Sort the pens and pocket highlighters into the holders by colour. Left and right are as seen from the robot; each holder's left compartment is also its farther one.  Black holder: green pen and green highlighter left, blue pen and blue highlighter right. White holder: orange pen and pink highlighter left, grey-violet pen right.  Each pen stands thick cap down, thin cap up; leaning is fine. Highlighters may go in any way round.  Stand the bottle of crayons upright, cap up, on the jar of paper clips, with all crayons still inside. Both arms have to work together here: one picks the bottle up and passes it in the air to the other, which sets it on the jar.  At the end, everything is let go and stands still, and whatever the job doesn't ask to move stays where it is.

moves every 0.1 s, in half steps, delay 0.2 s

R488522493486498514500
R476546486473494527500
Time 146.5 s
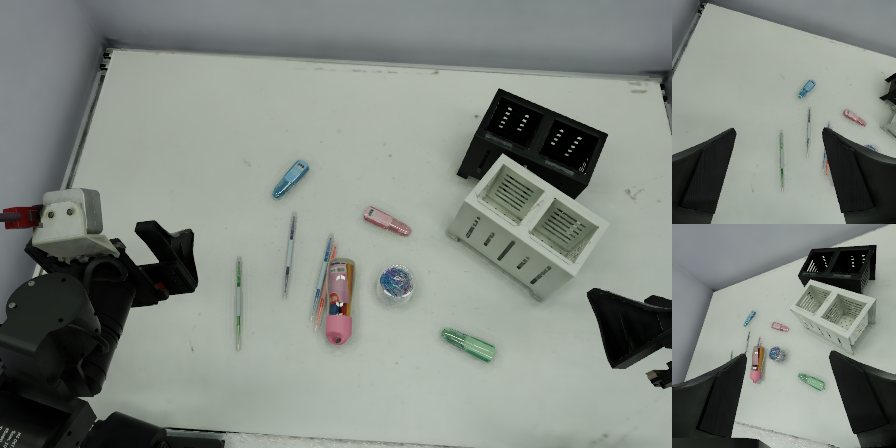C566 R575628287483524596589546505089 L447644310506531595597476502090

R472584488453502550500
R471612492441510565500
R470636502428524581500
R468646508422532589500
R469646516420542595500
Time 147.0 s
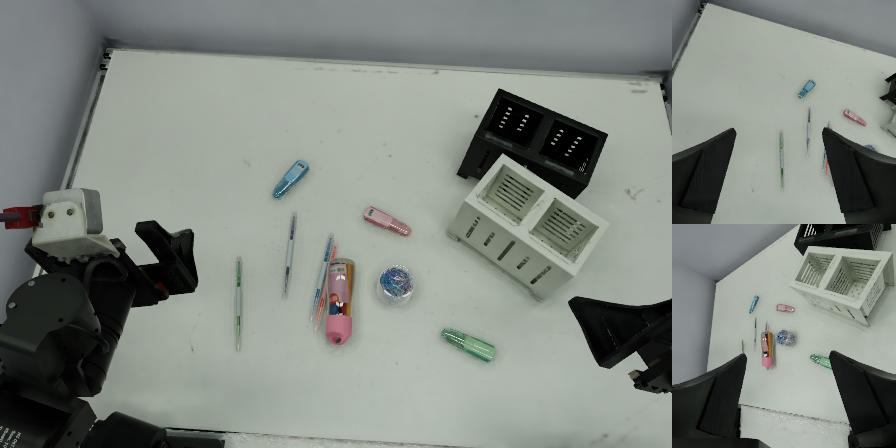C566 R572643286479542588574566487089 L447644310506531595597476502090

R473642522420552595500
R474634523420562592489
R473626527422568589489
R473620525422574576471
R472618519421574568478
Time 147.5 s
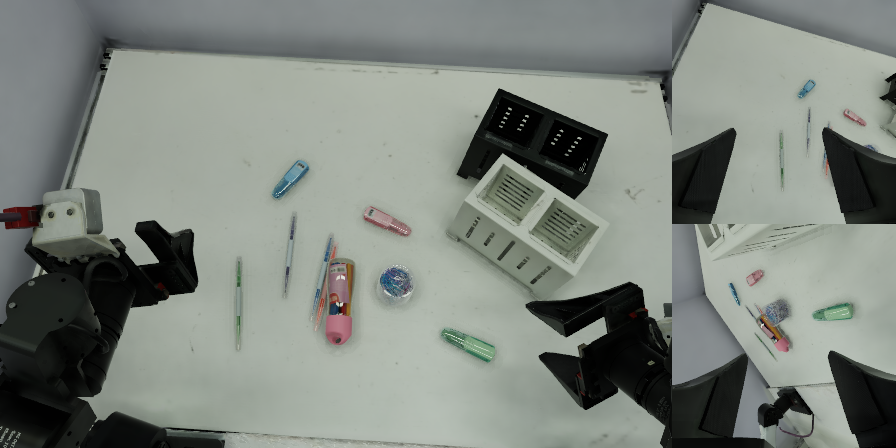C566 R568675288472574562523568430079 L447644310506531595597476502090

R473600509429566551482
R476586504436558539500
R483556499452544526500
R488538493464532517500
R492518494480520509500
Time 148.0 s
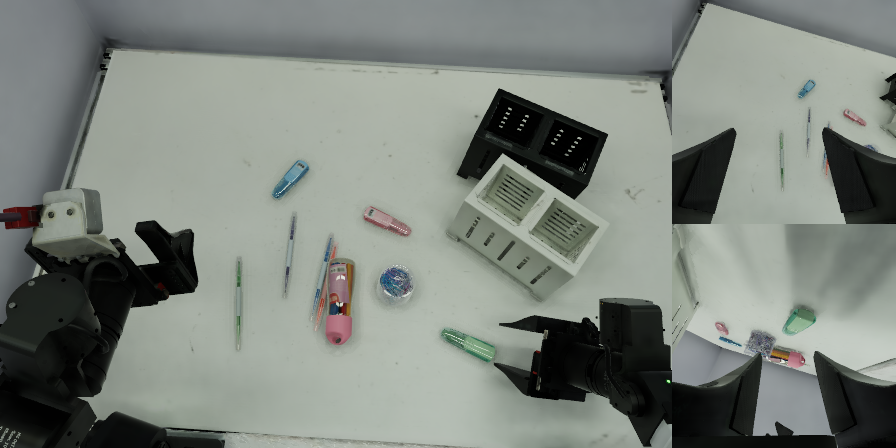C566 R564699288467589531477523406056 L447644310506531595597476502090

R494506495489512507500
R494502495493506505500
R494502495495502503500
R495502493
R495502493
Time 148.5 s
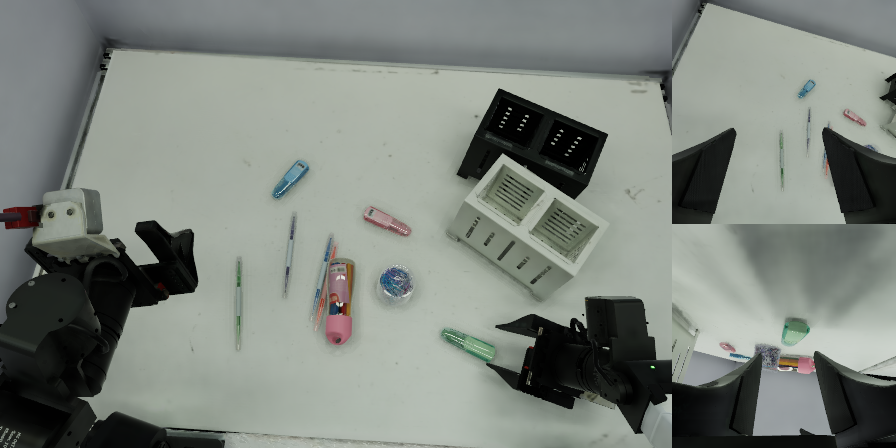C566 R564700288466590527468516407056 L447644310506531595597476502090

R495500493
R495500493
R497500495
R498500496
R499500494
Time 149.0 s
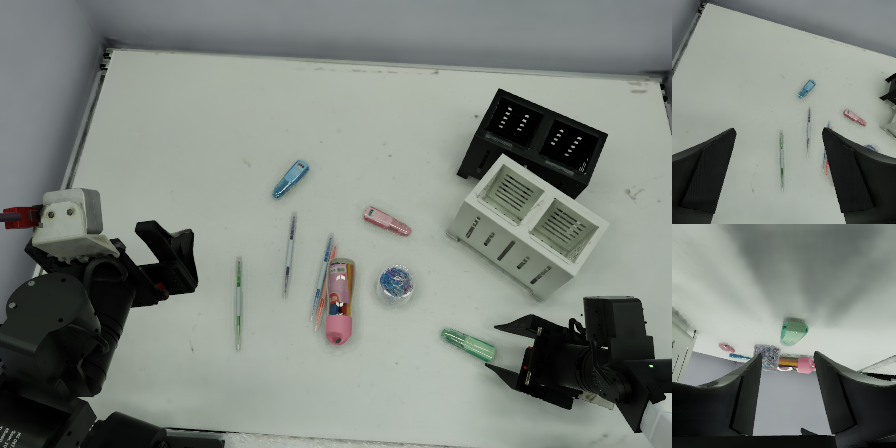C566 R564701288465590526468515407056 L447644310506531595597476502090

R501502496
hold
hold
hold
hold
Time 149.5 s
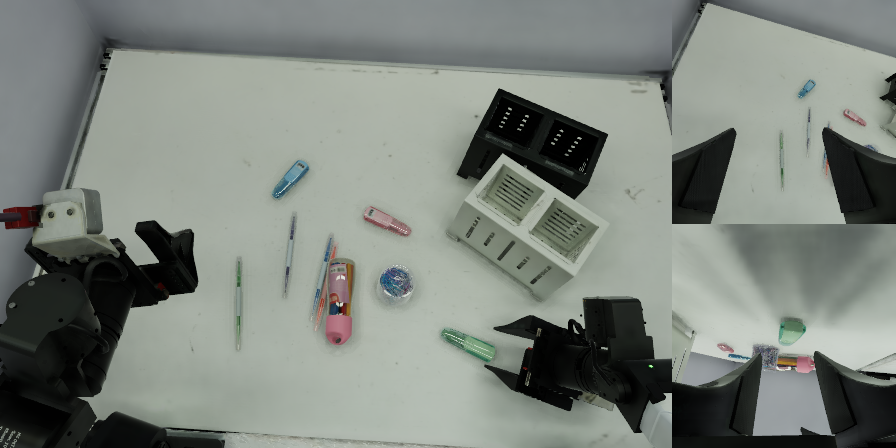C566 R564701287465590525468514406056 L447644310506531595597476502090

R498502506
R496506512
R491520511490498500500
R489532511482498501500
R490538510476498499500
R489530517477498500500
R490510528490498500500
R493502528496498499500
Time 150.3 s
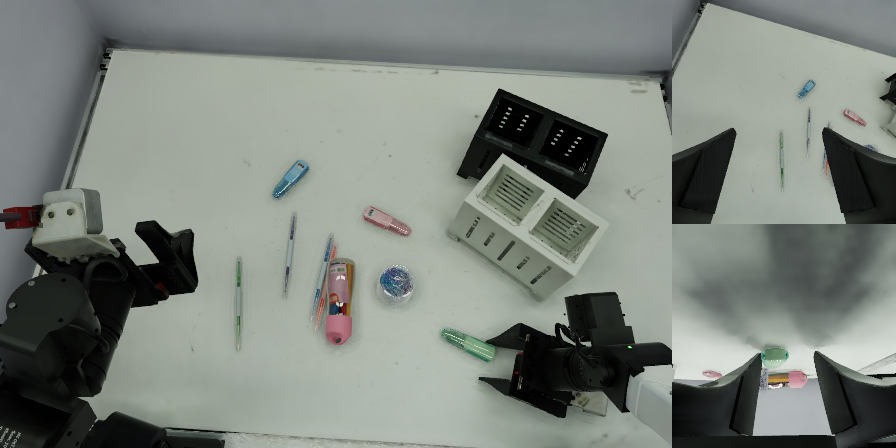C566 R562709284464593507470495405056 L447644310506531595597476502090

R499504517
R503504512
R505504509501500493500
R505504509501500493500
R507504508501502493500
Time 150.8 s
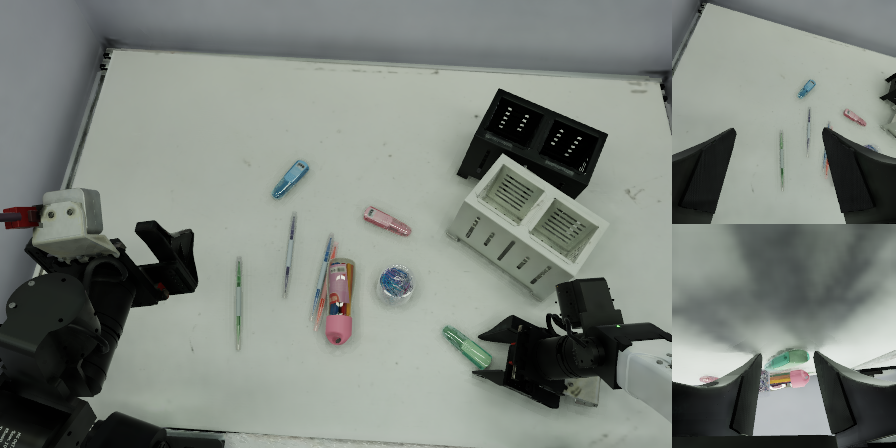C566 R560709286462592505471493405055 L447644310506531595597476502090

R507504508501502493500
R508504506501502493460
R508504506499502494460
R506502505499502494460
R506502502500502497468
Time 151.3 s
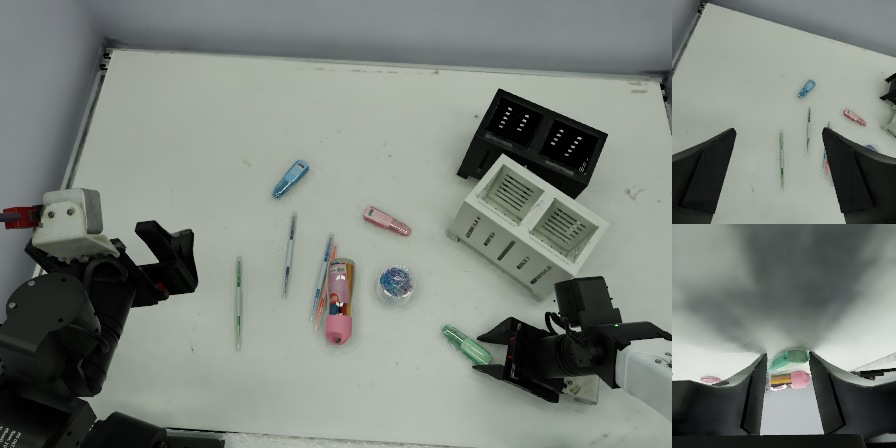C566 R560709287463593506471494405033 L447644310506531595597476502090

R504502501500502497468
R504502501500500497468
R504502501
R504502501
R504502501
R504502501
R504502501
R504502501
R504502501
R504502501
R504502501
hold
R502492497 L511504511496506505500
R503484492497500498490 L522506520495514509500
R505460484494500498490 L542530546480524519500
R504436472490498500490 L558544569469534529500
R502406478496488499490 L573562588459542536500
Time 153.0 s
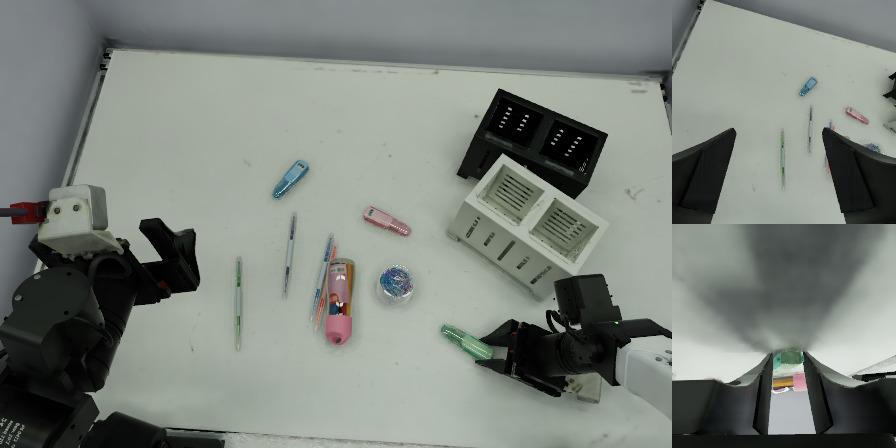C566 R562709287468595505470494405031 L448647312506537593598479502090

R503388490502478497490 L583566601455548538500
R504378524516460492490 L583568601456552534493
R504378549526448487490 L582568600455552531493
R504378579533436480490 L576574594456550527483
R503380597537428476490 L574572587456550524488
